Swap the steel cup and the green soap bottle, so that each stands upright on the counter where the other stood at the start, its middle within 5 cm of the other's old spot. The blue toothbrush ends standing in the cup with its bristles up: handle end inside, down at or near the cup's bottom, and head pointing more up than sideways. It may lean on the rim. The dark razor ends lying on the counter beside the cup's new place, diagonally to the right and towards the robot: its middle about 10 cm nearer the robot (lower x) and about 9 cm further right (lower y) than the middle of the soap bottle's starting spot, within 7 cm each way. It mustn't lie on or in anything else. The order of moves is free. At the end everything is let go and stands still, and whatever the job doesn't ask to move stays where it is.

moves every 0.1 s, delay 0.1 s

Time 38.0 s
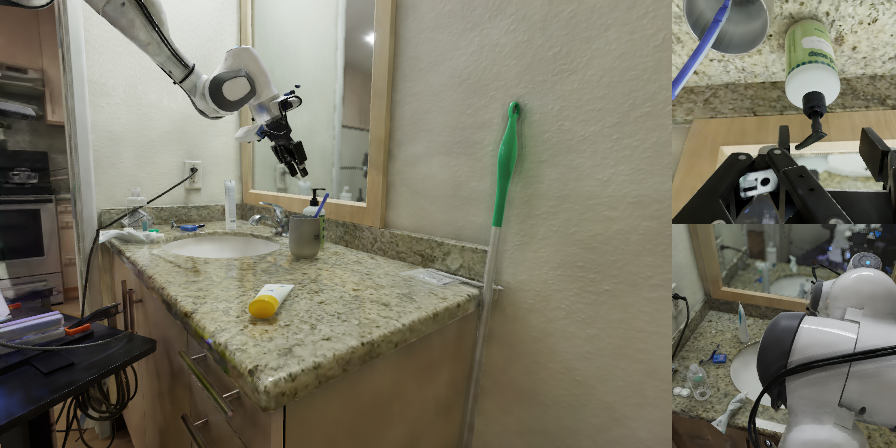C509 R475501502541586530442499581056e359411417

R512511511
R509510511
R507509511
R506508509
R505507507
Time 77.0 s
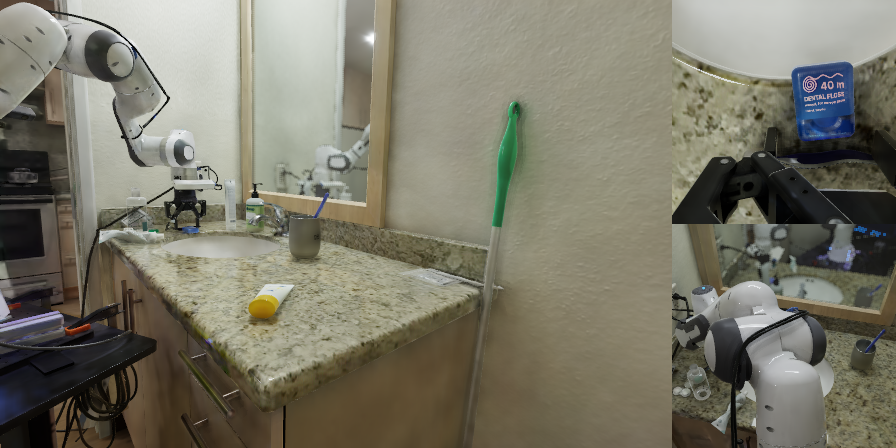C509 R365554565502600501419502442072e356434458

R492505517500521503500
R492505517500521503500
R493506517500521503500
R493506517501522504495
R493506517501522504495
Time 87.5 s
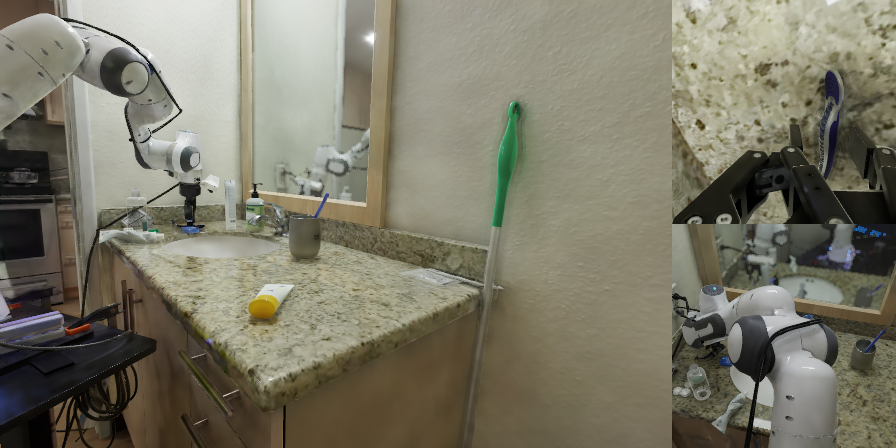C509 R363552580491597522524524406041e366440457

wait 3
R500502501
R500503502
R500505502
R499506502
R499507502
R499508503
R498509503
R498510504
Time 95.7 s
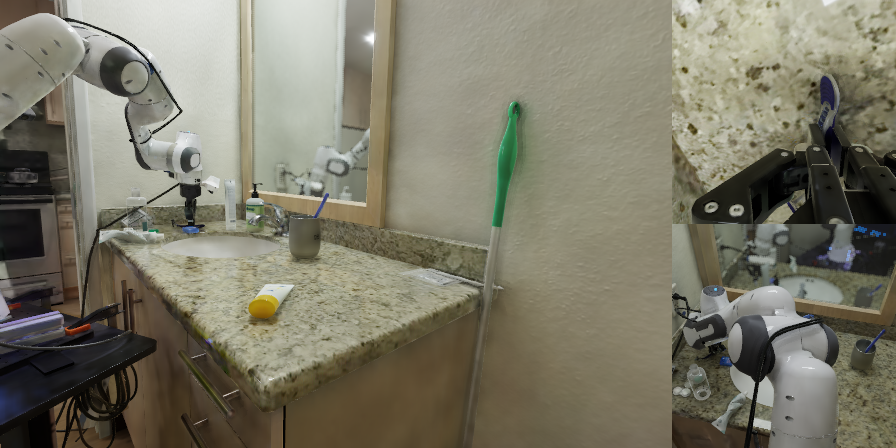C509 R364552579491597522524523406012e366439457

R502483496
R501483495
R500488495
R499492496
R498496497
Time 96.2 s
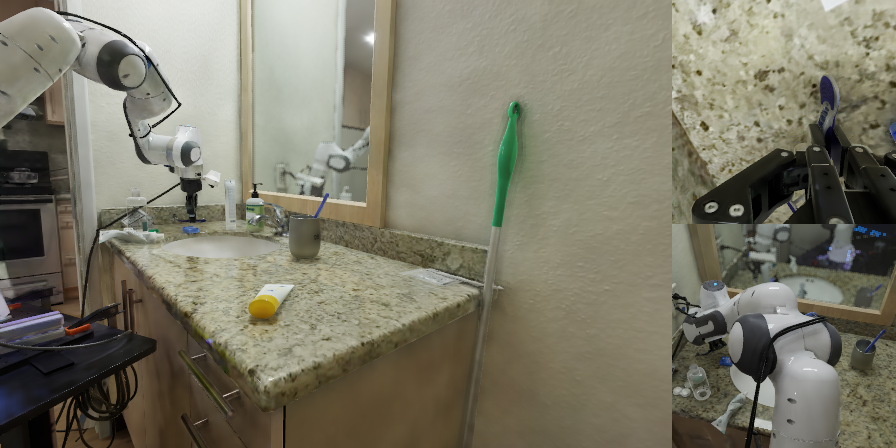C509 R365548578493597522524524406012e366437455

R497498498
R497498498
R497498498
R497498499
R498498499
R499498500
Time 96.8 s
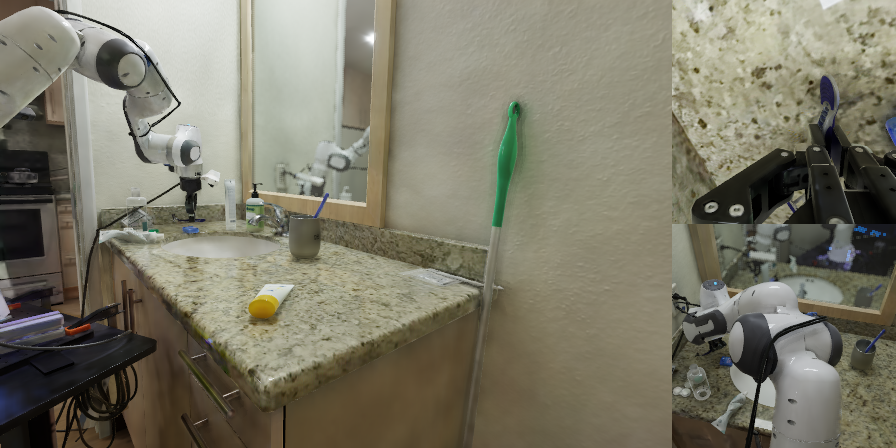C509 R365547578492597521523523406012e366437455

hold
hold
hold
hold
hold
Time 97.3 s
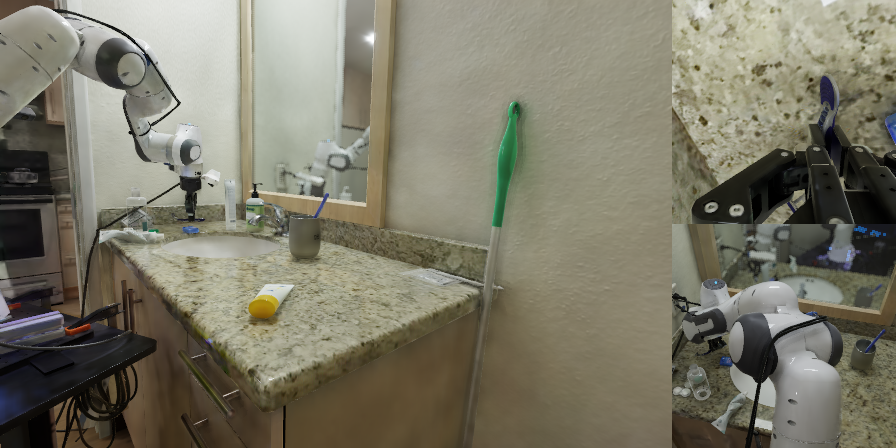C509 R364547578491597521524523406012e366436455

R501499499499504500490
R501498498499508500490
R502496495498515500490
R503494493497522500490
R504494490496526499490
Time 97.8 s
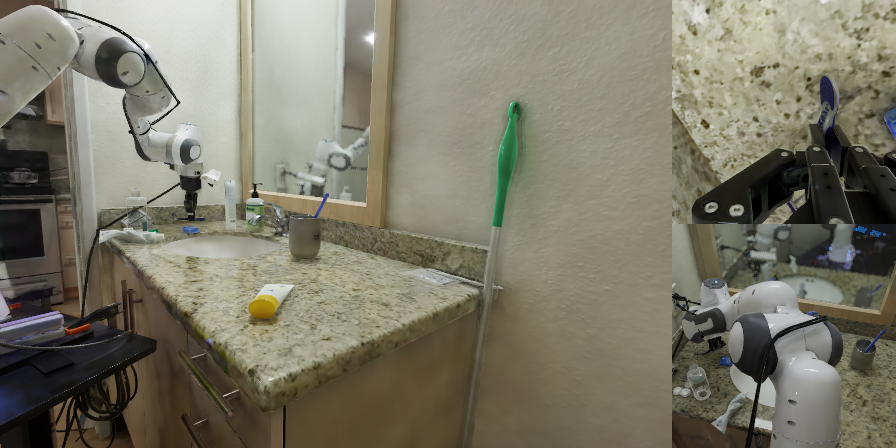C509 R365546577491597521514522404012e365435454

R503493488495528498490
R502492488495529498490
R502492488495529498490
R503493489496529499490
R504494489497529499490
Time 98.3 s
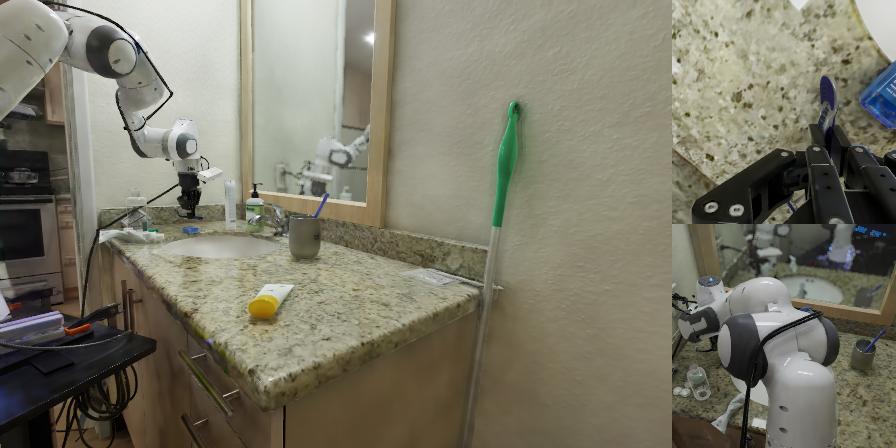C509 R366543573497599517481516403012e360432453

R504496489497529499490
R504497489497529499490
R503498490498529500490
R502498491498529500490
R503499491499530500490
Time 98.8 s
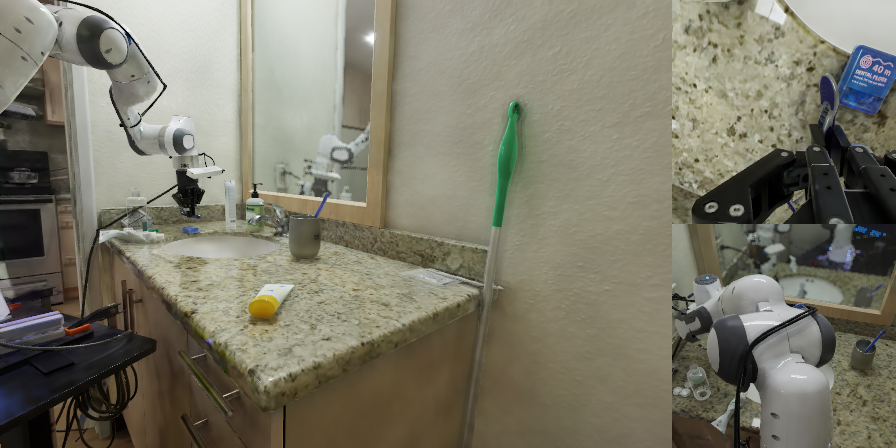C509 R367542570501599514449512415012e356429452

R503499491499530500490
R503499491499529500490
R502499491499529500490
R502499491499529500490
R502499492499529501490
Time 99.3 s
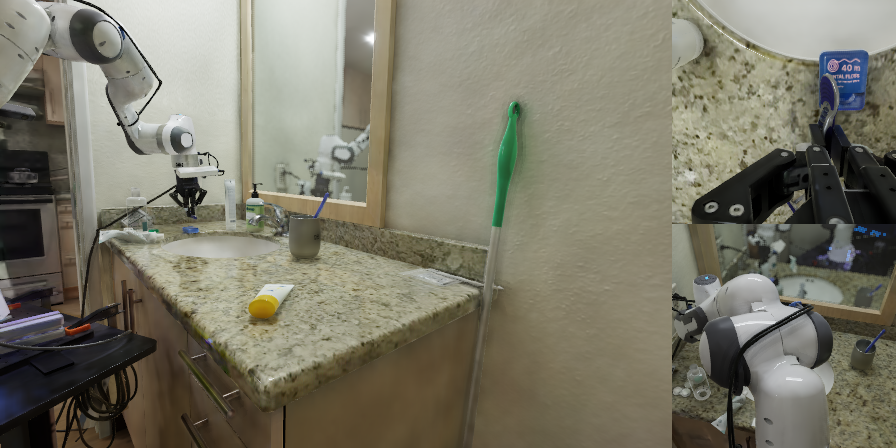C509 R368542567503599511422509438012e353427452

R502500492499529501490
R503500492499529500490
R504500491500529500490
R503500491500529500490
R504499489500529500490
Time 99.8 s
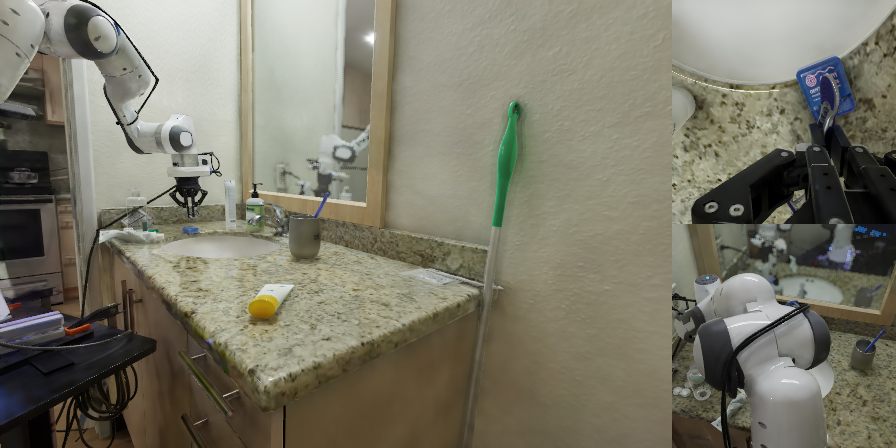C509 R370542564503600509405506469012e351426451

R505499489500529500490
R506499488501529500490
R507500487501529500490
R508500486502529499490
R508501486502529499490
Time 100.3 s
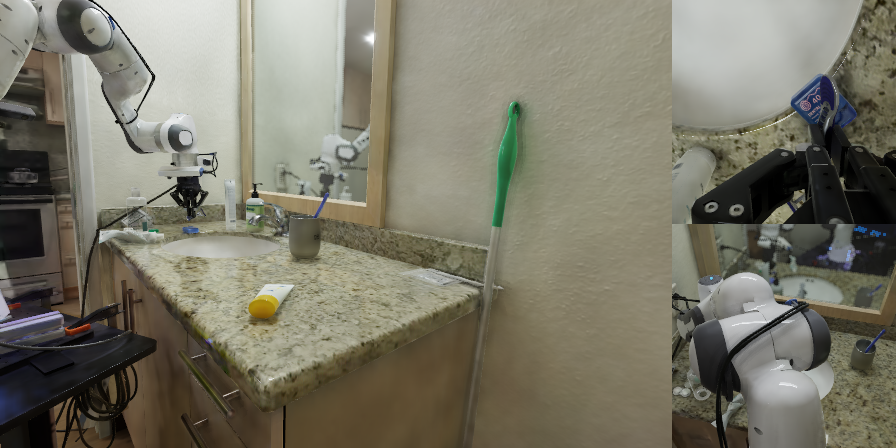C509 R372542559503600507400503504012e350424450

R508501487503529499490
R509501487504529499490
R510501487504529499490
R510501486504529499490
R510501486504529499490
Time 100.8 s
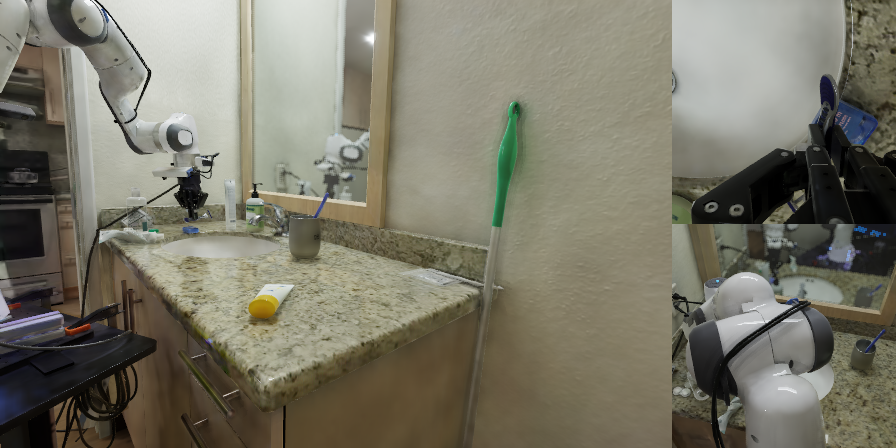C509 R376543553505600506408502539012e348421447

R510501487505528498490
R508503489504526498490
R507505490504523498490
R504508493504518498490
R503511496504514498490
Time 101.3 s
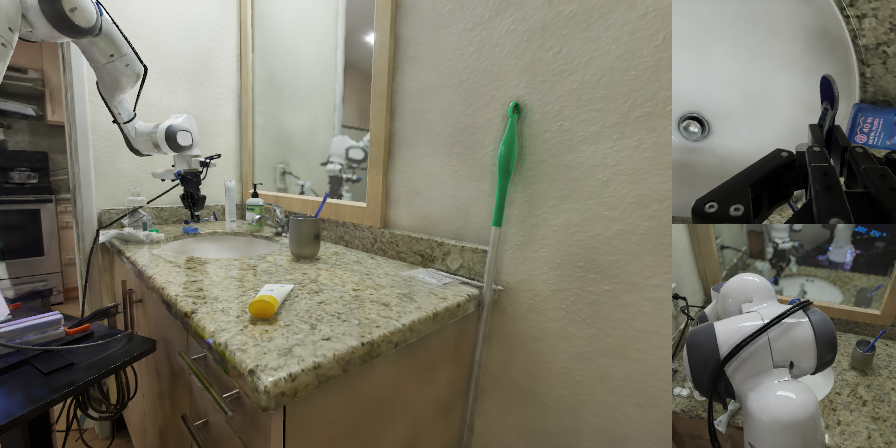C509 R380544548507600506424501565012e347420445

R501514499503509499490
R500514502503505499490
R500514505503503498490
R500512507503503498490
R500513508502502498490
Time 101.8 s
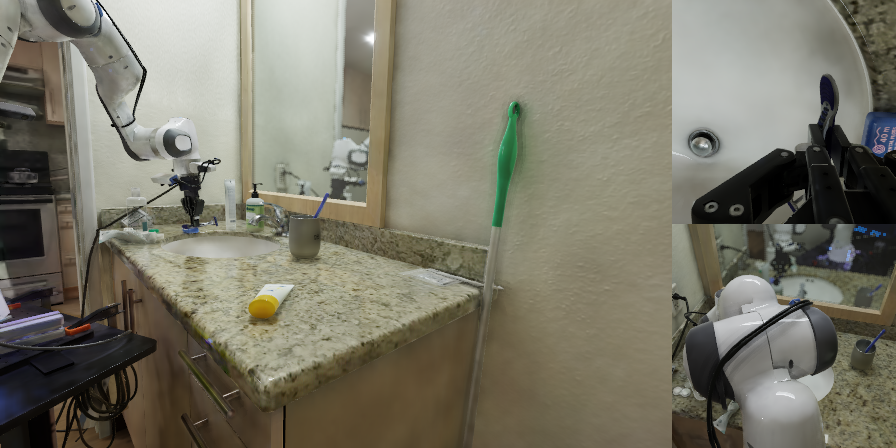C509 R380548545507600507428500569012e347420445

R500514509502502498490
R500516509502502498490
R501518510502502498490
R501516510502502498490
R501513510502501498490
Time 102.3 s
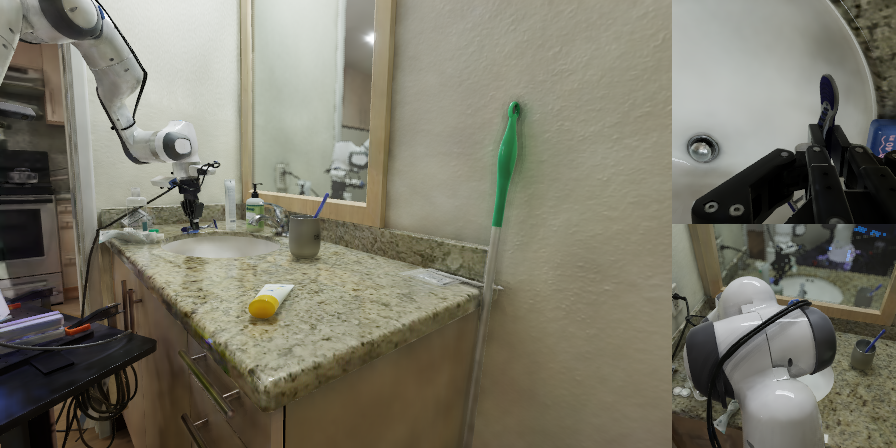C509 R380550545506600507428500570012e347420446

R501510510502501497490
R501508510502501497490
R501507510502501497490
R501507510502501497490
R501507509502501498490
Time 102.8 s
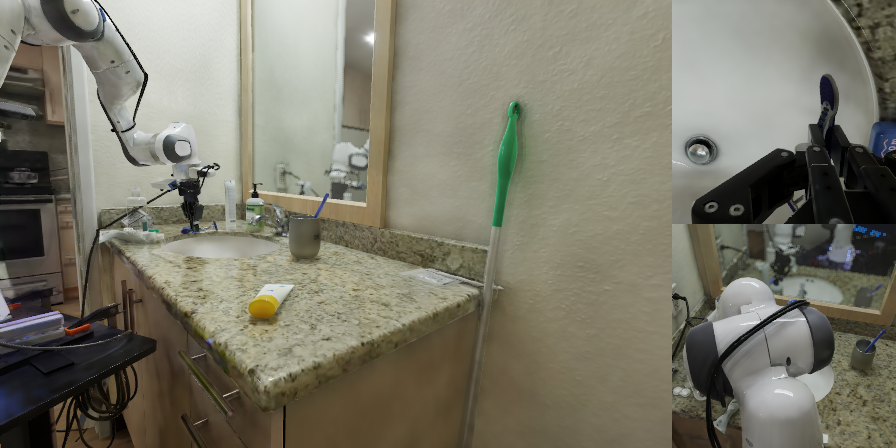C509 R380552546507599507429500570012e347421447

R502505507
R503503504
R504500503
R503498502
R502498501
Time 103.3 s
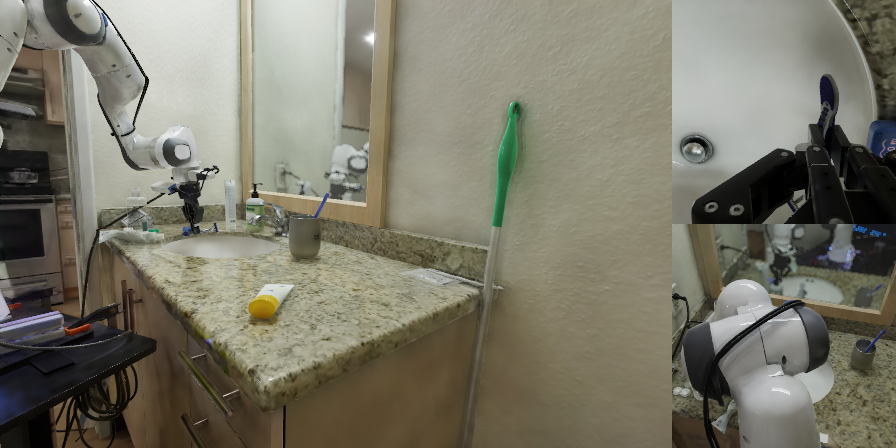C509 R380553547508599509429500570012e347422449

hold
hold
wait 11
R496499503500500502490
R491499507499499503490
R488499511499498504490
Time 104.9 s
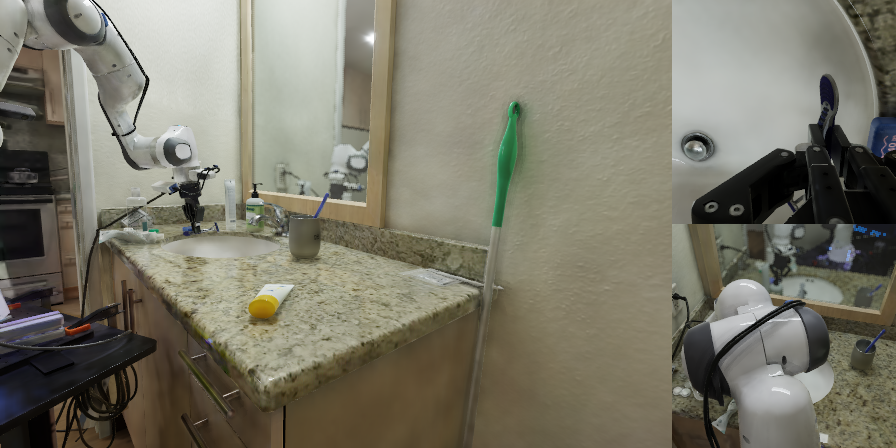C509 R380553547508599508429500570012e347422449

R487499515500497504490
R490500515500496504490
R492501514500496504490
R494501512500495503490
R494501512501495503490
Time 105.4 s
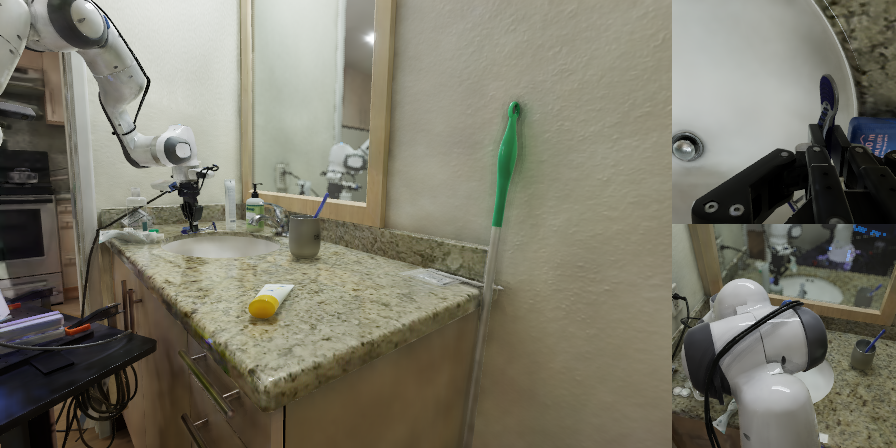C509 R377552551507600507427500568012e347423450

R493501511501494503490
R493501511501494503490
R493501511501494503490
R494501511501495503490
R494501510500495503490
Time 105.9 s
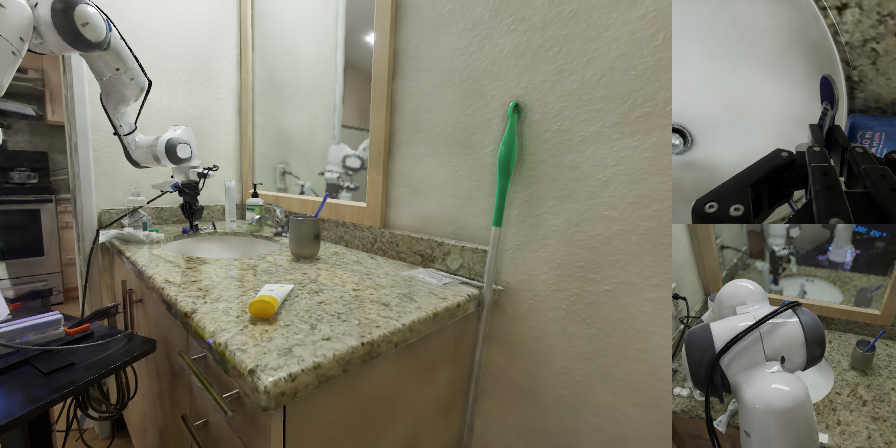C509 R376553553506599508424500565012e347424451

R494500510500495503490
R494500510500494503490
R494500511501494503490
R494501511501494503490
R494501510501494503490
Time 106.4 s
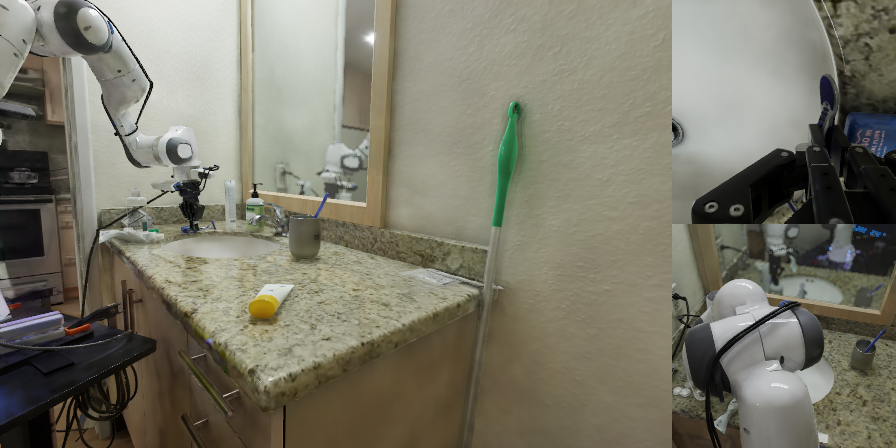C509 R376552555506600508421500561012e348425452

R494501510500494503490
R494501510500494503490
R494500511500494503490
R494500511501495503490
R494501511501495503490
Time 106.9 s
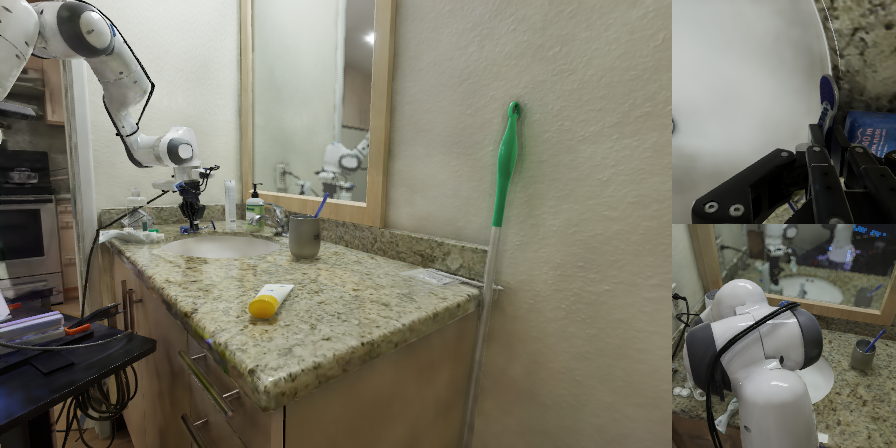C509 R375552557505600508418500557012e348426453

R494501510501495503490
R495501508501495502490
R495501507500496502490
R496500505500497502490
R496500505500498502490
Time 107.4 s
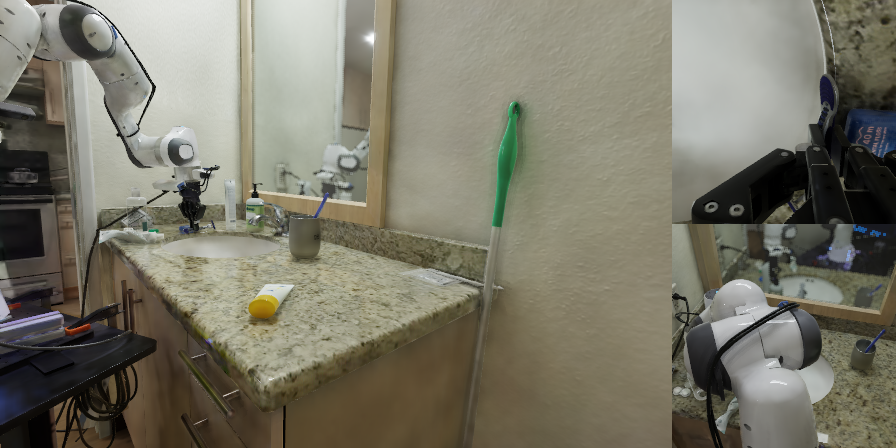C509 R374553558505600508416500555012e348427454

R496500505501498502490
R496500505501498502490
R496501504501498502490
R497501503
R498501502
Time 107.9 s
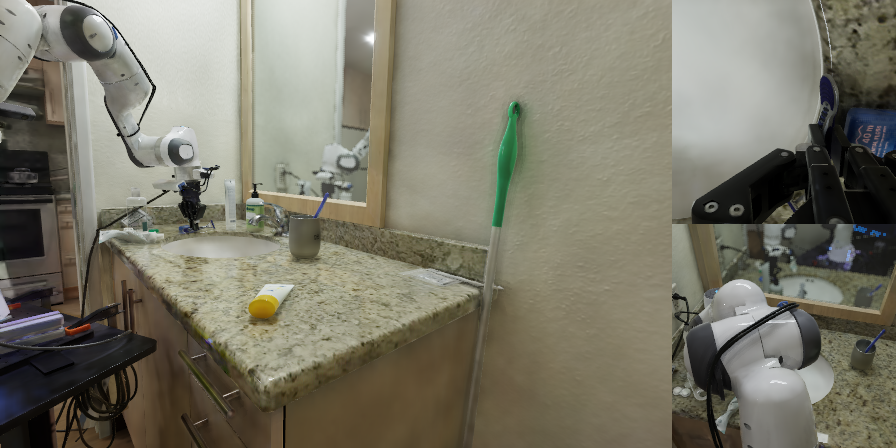C509 R374553559504600508415499553012e349427454

hold
hold
hold
hold
hold
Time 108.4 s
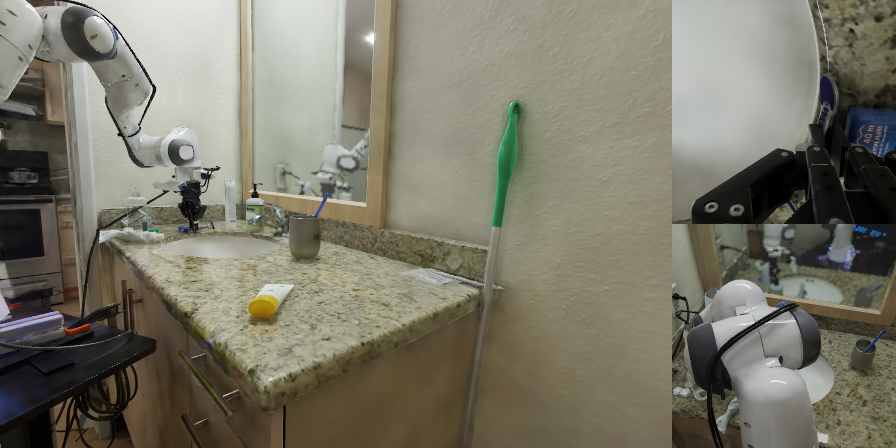C509 R374553560503600509415498553012e349427453

R507490497
R514481493
R523468478
R527457463499500500490
R517461448498499499490
R505470438497499499490
R492481433497499498490
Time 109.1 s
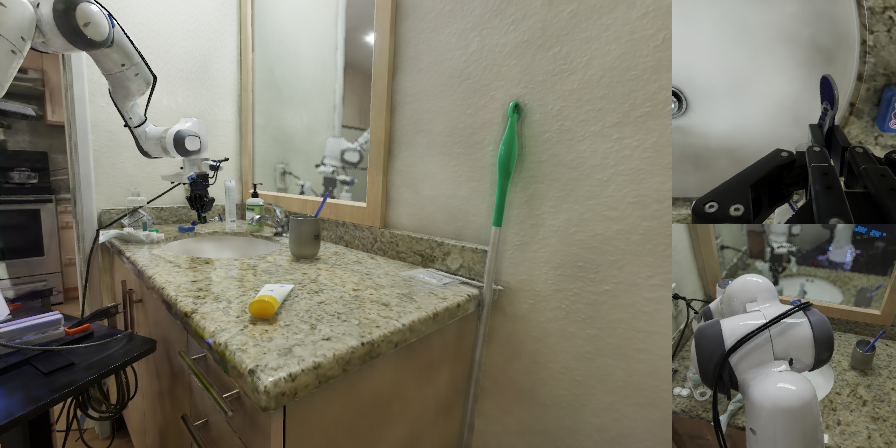C509 R384543553503600509415497553012e350422447

R487489444
R487492445
R489493446500499498490
R490494442500499498490
R492493450
